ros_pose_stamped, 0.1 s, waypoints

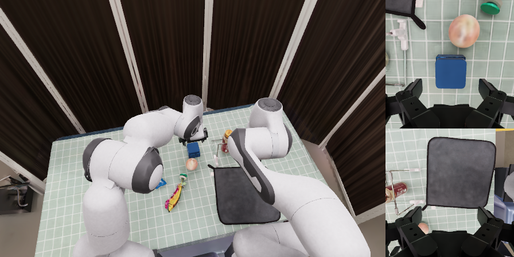R 322 -245 300, -1 1 -100, -100 -3 1, 85. L 528 -36 110, -1 0 -100, -14 99 0, 85. Camera -109 8 1160, 57 -4 -82, -8 -100 -1
right_pose: {position: {x: 0.3221, y: -0.2447, z: 0.3002}, orientation: {x: 0.718, y: -0.696, z: -0.009, w: 0.000}}
right_gripper: {position: 0.0849}
left_pose: {position: {x: 0.5281, y: -0.0364, z: 0.1104}, orientation: {x: 0.071, y: -0.997, z: -0.001, w: 0.004}}
left_gripper: {position: 0.0850}

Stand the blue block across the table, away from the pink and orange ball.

left_pose: {position: {x: 0.5283, y: -0.0354, z: 0.0542}, orientation: {x: 0.091, y: -0.996, z: 0.002, w: 0.003}}
